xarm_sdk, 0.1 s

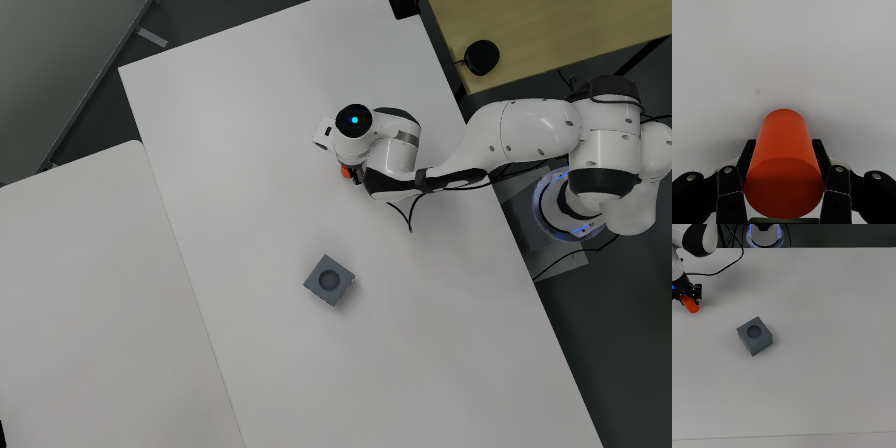R 532 -262 41, 0 0 -100, 1 -100 0, 46. Camera 687 84 1504, -5 -15 -99, -94 33 0
arm.set_servo_cartesian([532.0, -261.6, 41.4, -179.8, 0.0, 0.8])
arm.set_gripper_position(457)

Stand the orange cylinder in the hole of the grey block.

arm.set_servo_cartesian([535.3, -256.2, 70.9, -179.8, 0.0, 0.8])
arm.set_gripper_position(52)
